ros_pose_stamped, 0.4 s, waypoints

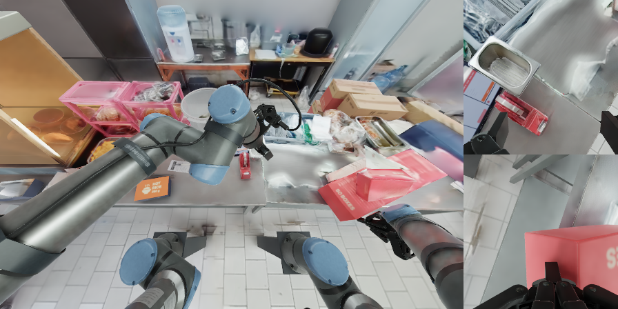R 125 -601 93, 41 26 -87, 83 30 48, 0. L 368 -108 337, 28 -39 -88, -82 -58 0, 88. Camera 76 1 768, 52 0 -86, 0 -100 0
right_pose: {position: {x: 0.1248, y: -0.6011, z: 0.0931}, orientation: {x: 0.547, y: 0.799, z: 0.229, w: 0.100}}
right_gripper: {position: 0.0000}
left_pose: {position: {x: 0.3681, y: -0.1085, z: 0.3372}, orientation: {x: 0.862, y: -0.445, z: 0.218, w: 0.112}}
left_gripper: {position: 0.0875}

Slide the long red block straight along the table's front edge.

right_pose: {position: {x: 0.1661, y: -0.5772, z: 0.0930}, orientation: {x: 0.587, y: 0.769, z: 0.225, w: 0.114}}
left_pose: {position: {x: 0.3680, y: -0.1084, z: 0.3370}, orientation: {x: 0.862, y: -0.444, z: 0.218, w: 0.112}}
